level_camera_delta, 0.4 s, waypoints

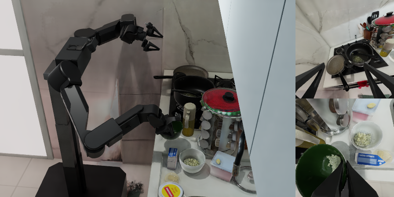R 118 1092 1282, 57 82 5, -11 14 -98, 9. L 66 832 1777, 93 35 -10, -21 31 -92, 99. Camera 1206, 0 56 83, 100 0 0

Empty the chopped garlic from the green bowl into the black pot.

R501496499500499500491 L498501499
